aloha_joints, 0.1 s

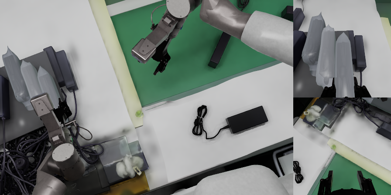R joints 109 13 -125 -60 62 -4 73, 461 11 214, -25 44 -87, 87 50 0, 54. L joints -96 82 122 -129 -102 5 48, 455 324 148, 79 4 -61, 6 -100 1, 32. Camera 141 131 1255, 21 -7 -97, -33 -94 0
[-1.680, 1.440, 2.135, -2.243, -1.789, 0.091, 0.833, 0.46, 1.895, 0.226, -2.179, -1.040, 1.090, -0.062, 1.280, 0.76]

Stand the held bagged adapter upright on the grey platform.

[-1.680, 1.438, 2.137, -2.243, -1.787, 0.095, 0.834, 0.00, 1.895, 0.226, -2.179, -1.040, 1.090, -0.062, 1.280, 0.77]
